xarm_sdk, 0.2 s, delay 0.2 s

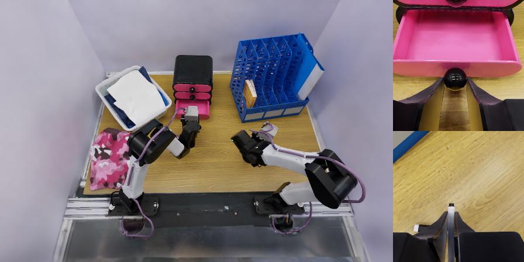R 260 -246 63, 68 -50 -54, -59 -81 -1, 9. L 416 60 38, 97 -7 -24, -6 -100 3, 30. Camera -170 42 962, 49 0 -87, -1 -100 0
right.set_servo_cartesian([260.3, -245.5, 63.3, -179.0, -57.5, -37.2])
right.set_gripper_position(87)
left.set_servo_cartesian([416.1, 60.2, 37.8, 172.3, -76.0, 4.0])
left.set_gripper_position(302)

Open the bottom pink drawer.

right.set_servo_cartesian([260.3, -245.6, 63.4, -179.0, -57.5, -37.2])
right.set_gripper_position(12)
left.set_servo_cartesian([354.1, 68.2, 38.8, 171.9, -75.9, 5.5])
left.set_gripper_position(167)
